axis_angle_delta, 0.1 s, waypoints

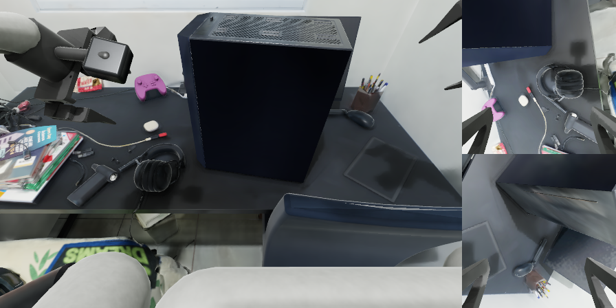R 451 -298 452, 46 39 -80, 66 46 60, 89. L 401 255 420, 48 -33 -81, -81 19 -55, 90. Base. Camera 65 62 623, 70 0 -72, 0 -100 0

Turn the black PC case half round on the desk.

done
